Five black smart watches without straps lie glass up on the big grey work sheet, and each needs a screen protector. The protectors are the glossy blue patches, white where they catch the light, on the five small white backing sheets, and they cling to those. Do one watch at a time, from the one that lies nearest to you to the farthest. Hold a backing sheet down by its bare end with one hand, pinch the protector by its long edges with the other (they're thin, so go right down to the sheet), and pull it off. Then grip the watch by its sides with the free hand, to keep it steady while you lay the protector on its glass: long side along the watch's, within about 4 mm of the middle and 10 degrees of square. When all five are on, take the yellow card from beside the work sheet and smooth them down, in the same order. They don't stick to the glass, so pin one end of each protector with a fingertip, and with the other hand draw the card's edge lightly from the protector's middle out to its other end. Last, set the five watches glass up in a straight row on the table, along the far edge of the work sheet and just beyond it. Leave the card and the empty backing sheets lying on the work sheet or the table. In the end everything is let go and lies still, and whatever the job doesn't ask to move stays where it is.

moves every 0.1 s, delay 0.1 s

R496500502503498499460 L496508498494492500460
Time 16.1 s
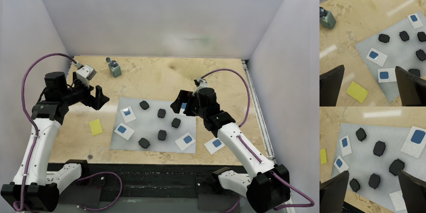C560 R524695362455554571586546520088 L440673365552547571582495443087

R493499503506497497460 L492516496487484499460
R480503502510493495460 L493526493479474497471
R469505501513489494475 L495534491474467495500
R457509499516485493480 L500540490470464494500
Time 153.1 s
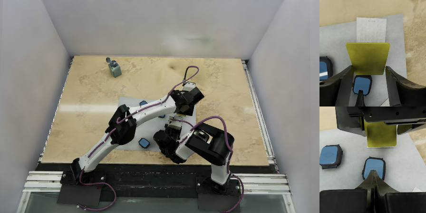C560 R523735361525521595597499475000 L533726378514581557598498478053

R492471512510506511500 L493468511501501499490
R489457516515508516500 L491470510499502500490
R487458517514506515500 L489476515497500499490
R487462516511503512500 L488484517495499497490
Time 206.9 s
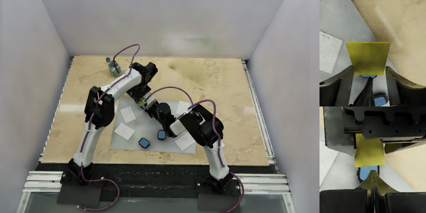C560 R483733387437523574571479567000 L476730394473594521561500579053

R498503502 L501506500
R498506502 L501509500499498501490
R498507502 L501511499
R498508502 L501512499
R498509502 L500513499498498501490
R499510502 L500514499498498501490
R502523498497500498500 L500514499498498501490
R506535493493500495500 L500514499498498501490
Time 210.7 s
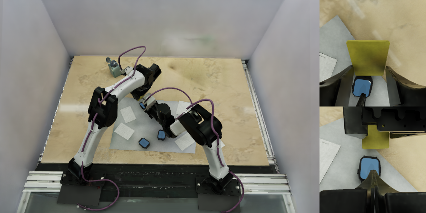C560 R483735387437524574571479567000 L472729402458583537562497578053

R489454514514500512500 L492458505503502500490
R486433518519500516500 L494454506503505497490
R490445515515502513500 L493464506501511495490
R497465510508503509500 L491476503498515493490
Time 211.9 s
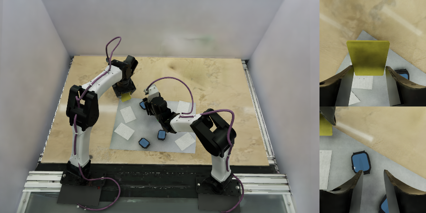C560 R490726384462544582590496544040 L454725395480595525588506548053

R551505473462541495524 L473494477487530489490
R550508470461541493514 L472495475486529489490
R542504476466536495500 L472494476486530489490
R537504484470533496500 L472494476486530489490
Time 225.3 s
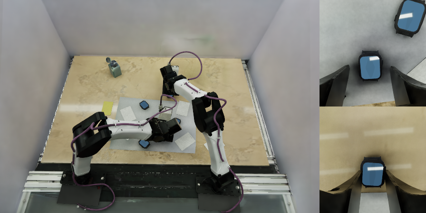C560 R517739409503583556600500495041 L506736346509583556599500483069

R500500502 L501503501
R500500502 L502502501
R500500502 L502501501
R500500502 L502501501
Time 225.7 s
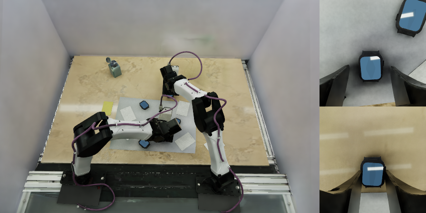C560 R517739409503583556600500495041 L506737346509583555599501483069

R500499502 L502500501
R500500502 L503498501
R500500502 L503497500
R500499502 L503497500
R500499502 L503497500
R500499502 L503498501
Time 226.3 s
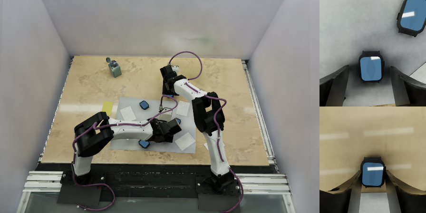C560 R517739409503583556600500495041 L506738346508583555599501483069

R500500502 L502499500
R500499502
R500500502
R500500502
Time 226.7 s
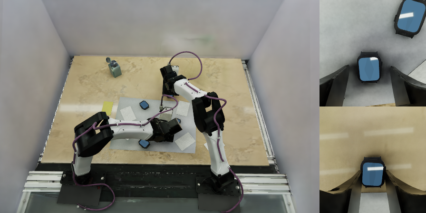C560 R517739409503583556600500495041 L506737346509583555599501483069

R500499502501500501517 L499501499499500500478
R500499502500500501517 L499501499499500500478
R499492504501500501513 L499500499499500500481
R498486505502500501500
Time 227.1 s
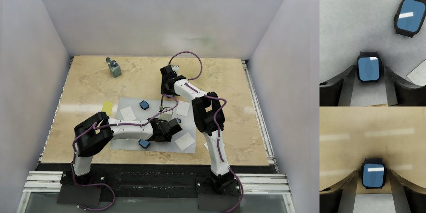C560 R517739410503582557600500494057 L506737346509583555599500483048

R501479498499500500500 L499500499500500500495
R504472492496500498500
R504455493499500500500
R503440495502500501500 L500499500
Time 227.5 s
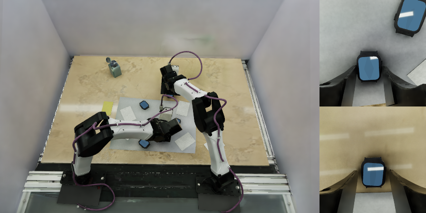C560 R517738410503583556600500494057 L506738346509583555599500483043

R504446492503499502509 L499499500500500500492
R505453490504499502509 L500499500500500500492
R505466489503499501507 L502493502501500499495
R507481486 L506487503502500497495
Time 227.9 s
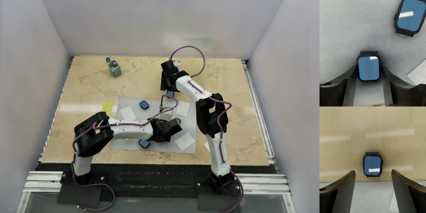C560 R517728409502581559600502494065 L506738346509583555599500483040

R505490490 L497480501500500501495
R503491494 L488474498499500504505
R501487497 L487462501499503502500
R501484499 L488451503499505498500
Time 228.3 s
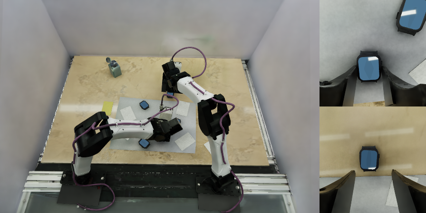C560 R519728406503582557600501494066 L505736345506584553599503483040

R501484499 L482453520501506494500
R500484499 L476460536504507492500
R495483496502495501500 L460475555504505495500
R489484492502491502500 L446491564503505499500
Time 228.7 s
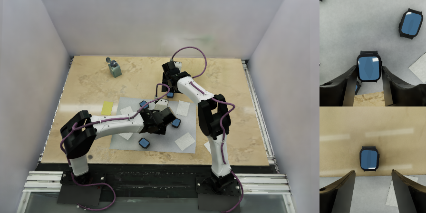C560 R519727406502581558600501494066 L499724352511584553598498482040

R480488473501483501500 L447498573502504500500
R470496456500476501500 L453498578502504500500
R461501434499469500500 L459496579503505499500
R454499423499465501500 L463497580503505499500
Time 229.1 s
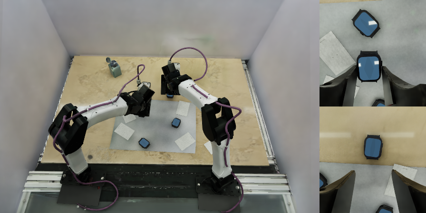C560 R516723397496581559600501506066 L478724374507584553599499487040

R453496419500464502500 L466499578501505499500
R452495419500464502500 L467499575500503500500
R454497419500464502500 L478496572502502499500
R455500418500464501500 L487496566503501499500
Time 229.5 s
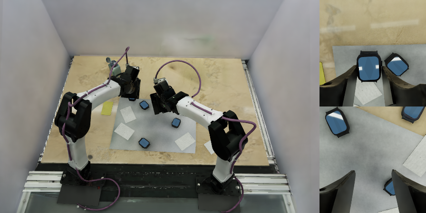C560 R504722370477581553593501538066 L465725399505585553600499491040

R456503417499464500500 L502499552505501499500
R457503418499464500500 L512502542507500498500
R458506432499468500500 L514515520504500500500
R460510445498472500500 L512525507502500501500
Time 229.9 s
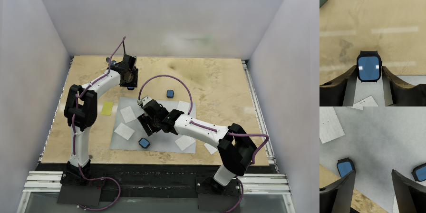C560 R492720344460581543574501567066 L462727415504583555600499494040

R469516468499481500500 L510524502
R476522483499487500500 L507522501
R487531494499494499500 L503519500
R494540497498498497500 L501516502502499501500
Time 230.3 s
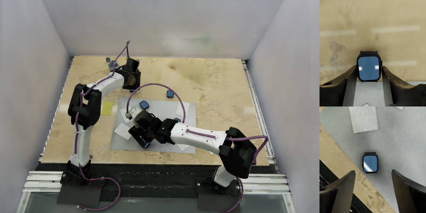C560 R483720335451579537562502579066 L465733414504584554600500493040

R499542495498499496500 L502512503
R498537494498499496500 L503509503
R498530495498499497500 L503507503
R498524497498499497500 L503506502
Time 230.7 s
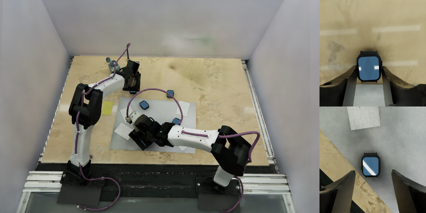C560 R484728334453580536561501579066 L464736414503584554600500494040

R499522498498500497500 L503506502
R500521497498500497500 L502506501
R501521497498500496500 L502506501
R501521496497500496500 L502506500
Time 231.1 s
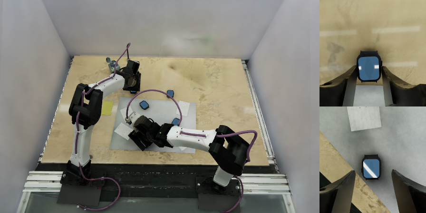C560 R483729334452580536561500579066 L465735415503583555600500494040

R501519496497500496500 L502506500
R500519496497500497500 L502506500
R500518496497499497500 L501504501
R500518496497499497500 L500501502
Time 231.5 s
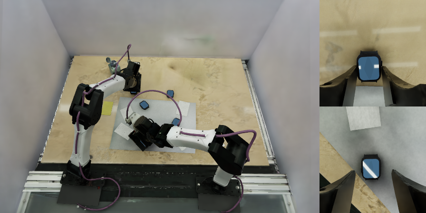C560 R483730334453580537561500579066 L465737414503583555600501494040

R501516496497499497500
R501510496
R500503497
R498499498
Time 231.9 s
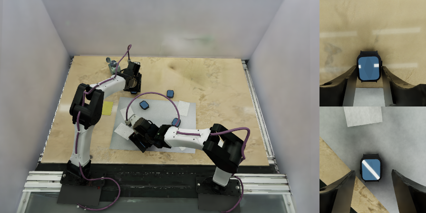C560 R484734333455582535561500579066 L465737415503583556600501494040

R499499499
hold
R497502500500500501500 L499501500
R496504500501500502500 L500502500
R497509499 L500503500
R499513498500499500500 L500504499
R500512499 L499504500
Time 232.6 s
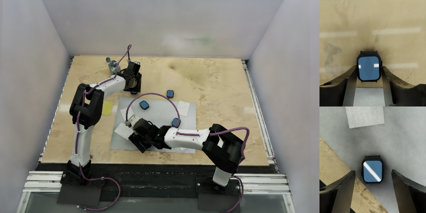C560 R483735333454582535561500579066 L465737415503583556600501494040

R499509500 L499504500
R499505500 L500502500
R499503500
R500503500
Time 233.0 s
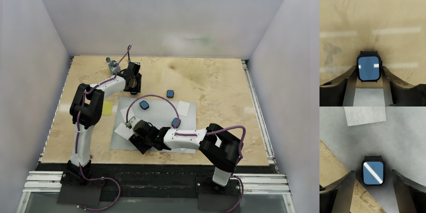C560 R483738332454582535561500579066 L465738414503583556600501494040

R500502500
R500502500
R500502500
R500502500
hold
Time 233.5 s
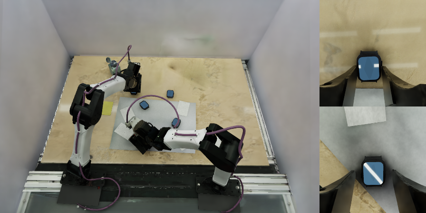C560 R483738332454582535561500579066 L465738415503583556600501494040

hold
hold
hold
hold
R500499500500500499482 L500500500500500500516
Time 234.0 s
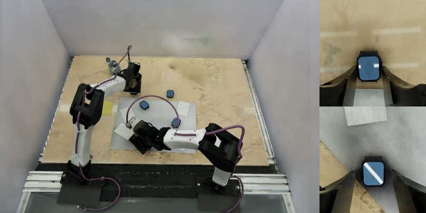C560 R483739332454582535561501579066 L465738415503583556600501494040

R500499500500500499482 L500500500500500500516
R500499500500500499484 L501493503501500499514
L502487505502500499500
L499481498499500500500
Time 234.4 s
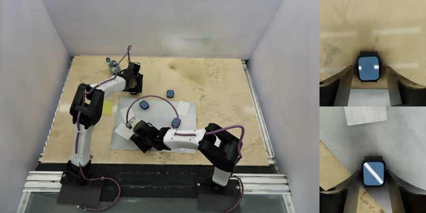C560 R483739332454582535561500579046 L465738415503583556600501494055

L497475491496500502500
L498458495498500501500
R499498500 L502439503503500499500
R499498501500500500491 L503439509506500497509
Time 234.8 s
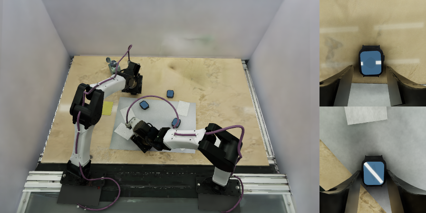C560 R483739332455582534561500579045 L464737412501585552600502494056

R499498501500500500491 L504444508507500497510
R496492502501500502493 L502456505506500497507
R494486504501500503495 L502466503504500498500
R501482500499500500495 L501470502504500498500
